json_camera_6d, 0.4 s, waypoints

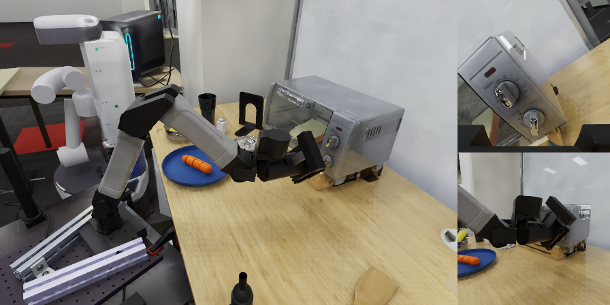R 234 33 804, 89 -13 44, 28 91 -29, 35. Camera 562, 0 -86 -52
{"arm": {"position": [0.234, 0.033, 0.804], "rotation": [0.363, -0.387, -0.848, 0.285, 0.912, -0.294], "gripper": 0.035}}

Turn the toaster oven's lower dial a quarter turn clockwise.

{"arm": {"position": [0.251, 0.030, 0.813], "rotation": [0.362, -0.381, -0.851, 0.275, 0.916, -0.294], "gripper": 0.036}}
